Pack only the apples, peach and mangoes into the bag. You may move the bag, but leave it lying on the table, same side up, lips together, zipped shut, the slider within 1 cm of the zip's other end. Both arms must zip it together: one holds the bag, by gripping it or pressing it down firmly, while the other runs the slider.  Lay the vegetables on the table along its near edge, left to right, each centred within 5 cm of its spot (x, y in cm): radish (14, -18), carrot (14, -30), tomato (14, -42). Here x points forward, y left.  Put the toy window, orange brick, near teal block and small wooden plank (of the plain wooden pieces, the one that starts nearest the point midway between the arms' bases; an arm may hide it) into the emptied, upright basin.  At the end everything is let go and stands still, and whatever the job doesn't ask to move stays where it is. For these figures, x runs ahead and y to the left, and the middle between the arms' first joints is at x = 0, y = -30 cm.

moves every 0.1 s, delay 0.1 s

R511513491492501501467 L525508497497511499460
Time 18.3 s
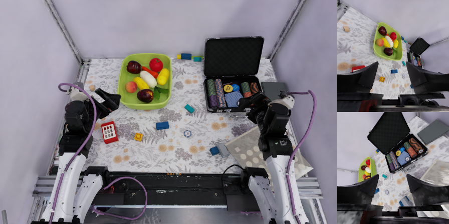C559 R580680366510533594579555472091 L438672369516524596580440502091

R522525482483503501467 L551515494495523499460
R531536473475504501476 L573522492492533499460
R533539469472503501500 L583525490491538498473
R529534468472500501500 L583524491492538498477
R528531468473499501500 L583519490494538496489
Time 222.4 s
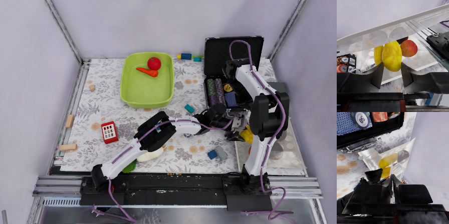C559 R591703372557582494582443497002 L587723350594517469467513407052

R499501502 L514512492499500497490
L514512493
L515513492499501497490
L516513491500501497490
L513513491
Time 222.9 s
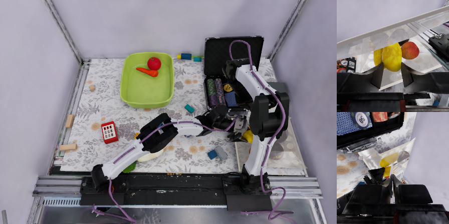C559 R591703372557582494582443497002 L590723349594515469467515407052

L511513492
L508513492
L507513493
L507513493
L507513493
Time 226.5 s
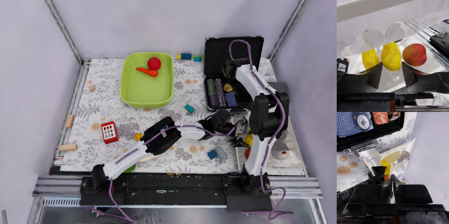C559 R591703373557582495582443497002 L593729346594513468466514407062

R500500498 L493470503502504498500
R500500498 L490465504504505498500
R500500498 L487465504505505498500
L485467503506506498500
R500500498 L489471500505505498500
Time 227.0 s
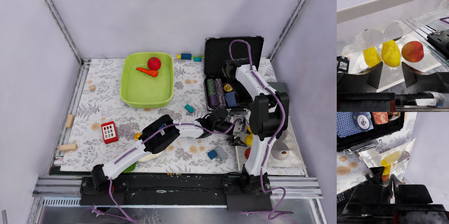C559 R591703373557582495582443497002 L590727347593515465463514408062

L489475499505505498500
L489479499504505499500
L488480499504505500500
L489478500504505499500
L489476501505504499500
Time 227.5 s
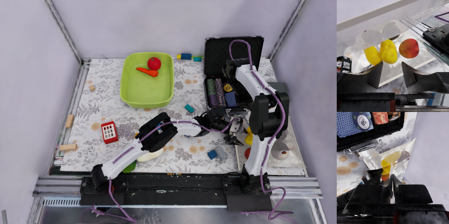C559 R591703373557582495582443497002 L586726347591517462459518410062

L489475501505504498500
L491476500504504499500
L494477500503504498500
L496478499502503499500
L497479499501503499500
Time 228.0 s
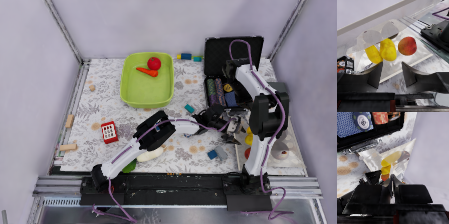C559 R591703373557582495582443497002 L583725347590518461457521412062

L497480499
L498479499
L499479500
L499483500
L500492500
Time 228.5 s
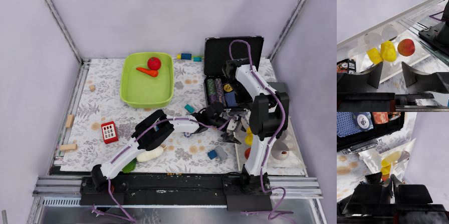C559 R591703373557582495582443497002 L583721347589518459456521413062

hold
L500506500
L501507500
L501506500
L501505501
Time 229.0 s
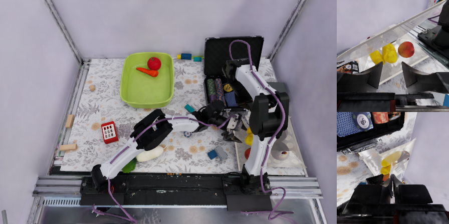C559 R591703373557582495582443497002 L582718347589517458455522413062

L501505500
L501505500
L501505501
L501505501
L501505501
L501505501
L501505500
L501504501
L501504500
L501503500
L500502500
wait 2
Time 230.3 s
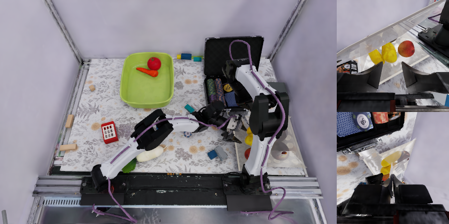C559 R591703373557582495582443497002 L582720347589518458455522413062

hold
L499500497499499505460
L497502493498499511460
L496503490497499516460
L494500489497499519483
L494499483498500520488
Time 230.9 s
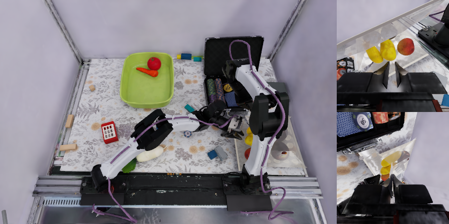C559 R591703373557582495582443497002 L582722347588524459455515412015

L493498478498500520500
L492500474498501520500
L492502473498500519500
L492504473498500517500
L492507473499500516500
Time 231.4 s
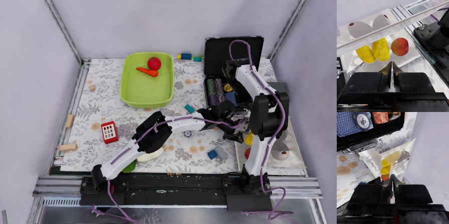C559 R591703373557582495582443497002 L581723341581541458453502412006

L493510473499501514500
L495510474500502512500
L499510477502504507500
L501513480503506504500
L502512484504507500500
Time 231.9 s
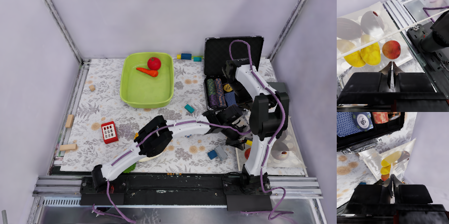C559 R591703373557582495582443497002 L582724333575549456452496413006

L503508488504508498500
L505501490504509495500
L507495492504510493500
L508493490504511492500
L507493488503512492500
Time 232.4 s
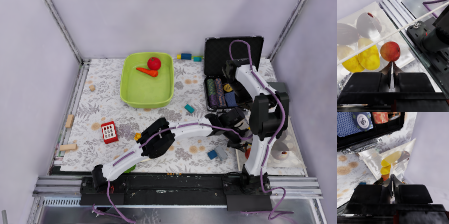C559 R591703373557582495582443497002 L584726332574549455446504416006

L506494487502512492500
L506495486502512492500
L505497487500511492500
L506497487499511491500
L506499487498510490500
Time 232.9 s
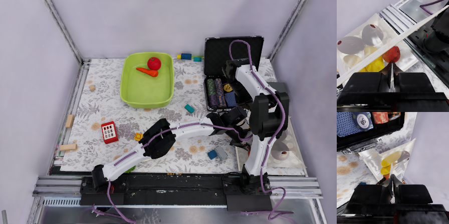C559 R591703373557582495582443497002 L588723331575545451441513421006

L508498489498509489500
L508495491498508488500
L508495492498507488500
L509496493498506488500
L509497493498506488500
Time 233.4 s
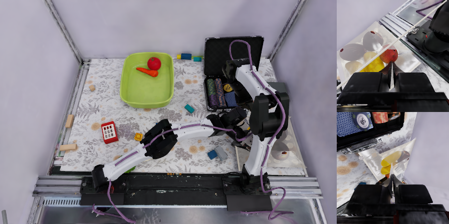C559 R591703373557582495582443497002 L591723330576536446437519425005

L509498494497505488500
L508499494496505489500
L505500494497503492500
L502501495497502496500
L500502496
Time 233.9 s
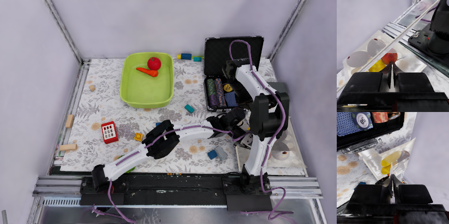C559 R591703373557582495582443497002 L594722330577526442437528428005

L499502496
L498503496
L498503496
L498503497
L498503497
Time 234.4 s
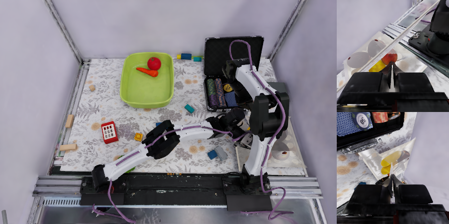C559 R591703373557582495582443497002 L594722330578524442437528428005

L498503497
L498503498
L498502498
hold
hold
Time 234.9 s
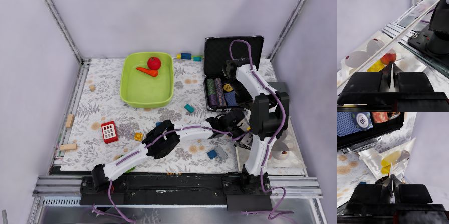C559 R591703373557582495582443496002 L594723329577524441437526427005

hold
hold
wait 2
L500498499
L500498499
L501497500
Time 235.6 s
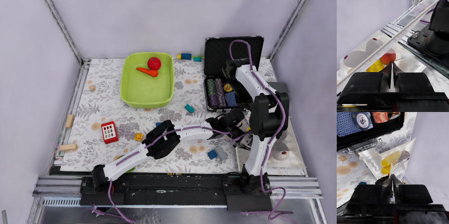C559 R591703373557582495582443496002 L594723329577524441436525427005

L501497500
L501497500
L501496501
L501496501
L501496501
L497491502502498503500
L492486502502496508500
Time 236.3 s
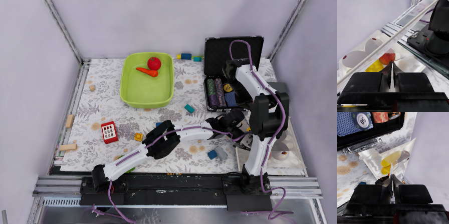C559 R591703373557582495582443496002 L594724329577525441436525427005

L487479505502494512500
L484468508503491513500
L481461513502489511500
L479462517501487511500
L476470519499485511500
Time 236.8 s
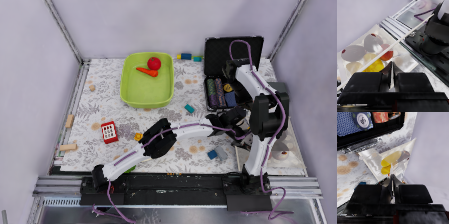C559 R591703373557582494582443497002 L589719329576536446438517423005

L475479523497484512500
L472484525496483512500
L472483530495482511500
L470480534496480508500
L471476536496480505500
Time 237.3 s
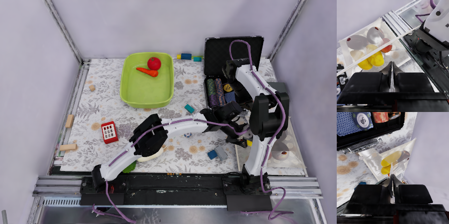C559 R591703373557582494582443497002 L580713333578545456447507415005

L470475535497480503500
L474473535498480500500
L483477528499485498500
L484483526499485498500
L486487523499485497500
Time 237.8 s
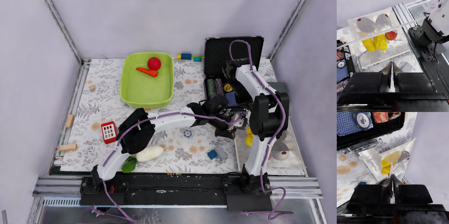C559 R591703373557582494582443497002 L568709341581549469464500407005

L483492522499485498500
L489488520500488497500
L493484520501489495500
L494484518501489495500
L492488516500490496500
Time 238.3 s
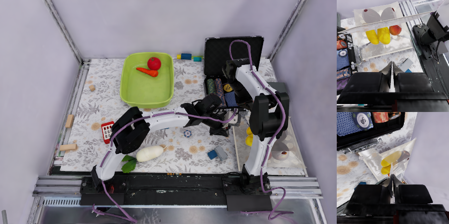C559 R591703373557582494582443497002 L562710344583550477474498403005

L492489516500490496500
L494488517501490495500
L493488517501490496500
L493487516501491496500
L496486515501492495500
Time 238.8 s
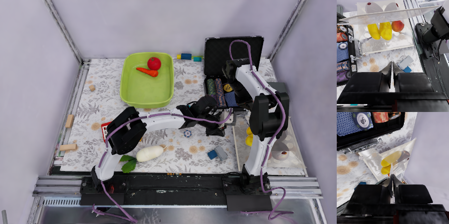C559 R591703373557582494582443497002 L559711346584551482481497402005

L498486514501493495500
L500486513501494495500
L501487512501495496500
L501487511501496496500
L500487511501496496500
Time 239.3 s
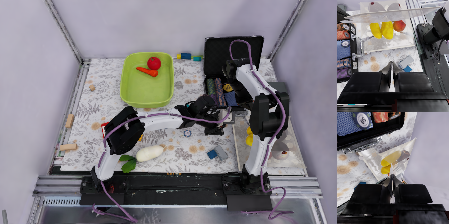C559 R591703373557582494582443497002 L558711347585550484484497401005

L500488510501496496500
L500490507501497497500
L501495503
hold
L500504499
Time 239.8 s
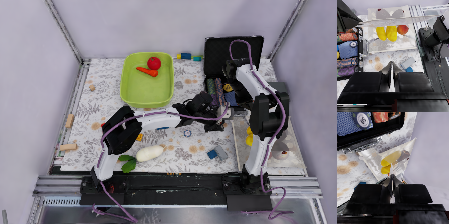C559 R591703373557582494582443497002 L558707350588546489488499401005

L500504498
L500504498
L500504498
L500504499
L499504499
L499504500
L499504500
L499504500
L500504499
L500504499
L500504499
L499504500
L499503500
L499504500
L500503499
R501500500500500500540 L500503499500501501530
R501500500500500500540 L500503500500501501530
R501499500500500500540 L500502500500500501523
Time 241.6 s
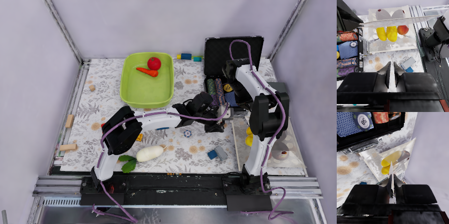C559 R590704373556583495583444495023 L557707350588547489488499401023

R502498497498499499522
R502498496497498499518
R502498497497498499509
R502498497 L501500502
R502498498
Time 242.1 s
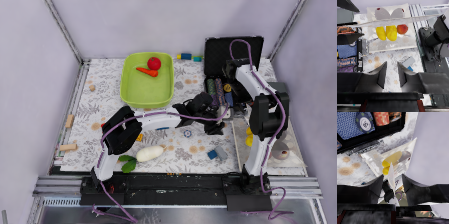C559 R590704374556583496583444494060 L557708350587547488488498401035

R502498498
R490503497499498501500 L502499501
R478508496501498503500 L501498501
R468514496502498507500 L501497501
R461518495504499510500 L501497501
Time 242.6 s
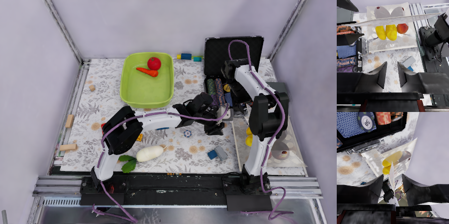C559 R588705373556583496583444497060 L557708350587548488488498401035

R464519499508500516500 L502497500
R469519502512501521500 L501497501
R476517505515500526500 L501497501
R480515509517499529500 L501497501
R486516512517498530500 L501497500
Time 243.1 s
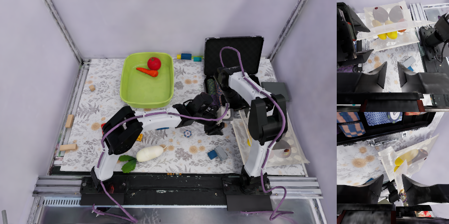C559 R578713369541591499591459499060 L557708350587548488488498401035

R489518514517497530500 L501497500
R492525514516496530500 L501498501
R494529515517494529500 L501498500
R494520517515495522500
R493509519513495515500
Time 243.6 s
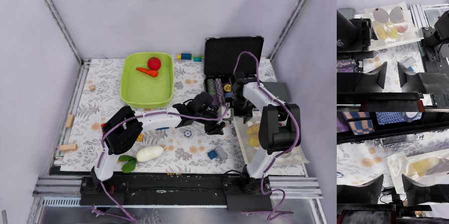C559 R578723367511599508599490496060 L557708350587547489488499401035

R494484517512496509500
R500468508510497506500
R505459500508499504500
R516457493507500503500
R525461489506500503500
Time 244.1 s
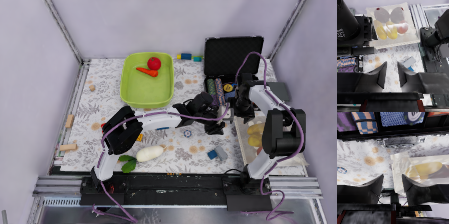C559 R578719368503599514600498498060 L557708350587547489488499401035

R530468484504499503500
R535477483503499503500 L503504506
R536484483503497502500 L506507513500499500500
R537488484504497502500 L509510518500498500500
R528491489504496502500 L507512515
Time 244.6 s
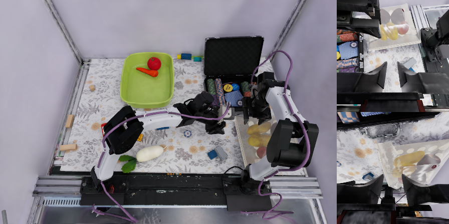C559 R592711361502599516600498495060 L559708351588547489488499401035

R527494487504496502500 L505514517499497501500
R528497485503495503500 L506512518
R534498482503496503500 L509510521500497500500
R528498485503497503500 L508509518
R527500486503496502500 L507512518499497501500
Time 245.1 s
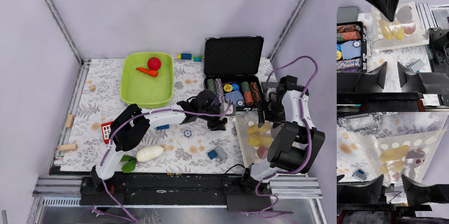C559 R606710355502599516600499495060 L562711358588547492491499400035

R528502486503495502500 L507513518499497501500
R532504485504496502500 L508513520499497501500
R525504489503497502500 L505513516498497502500
R514512496503496503500 L504515518498496502500
R505518502503495503500 L505515518498496502500
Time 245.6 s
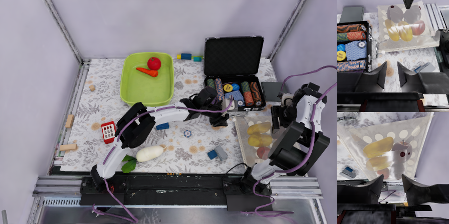C559 R618710349502599516600499495060 L565714364588547494494500400035

R503523504503496503500 L506515518498496502500
R504520505504498502500 L504514515498497502500
R505517508505499501500 L500512509497498503500
R504514509506500501500 L498508504497498503500
R503514509505500501500 L498505501497499502500
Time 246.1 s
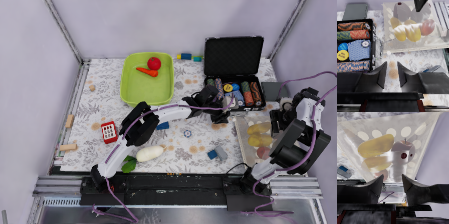C559 R619715347500599515600500499060 L567717370588547497496500400035

R503515508505500502500 L498505500
R503514508505500502500 L498506500
R503516508505500502500 L498506500
R503518508505500501500 L498505500
R503517508505500501500 L498505500
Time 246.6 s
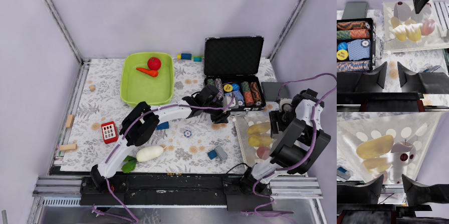C559 R619717347500599515600500499060 L567718370588548497497499400035

R503517508504500501500 L499503500
R503517508504500502500
R503517508504500502500
R503517508504500502500
R503517508504500502500
R503517508504500502500
R503517508504500502500
R503517508504500502500 L508504502501498500500
R503517508504500502500 L515509505501496500500
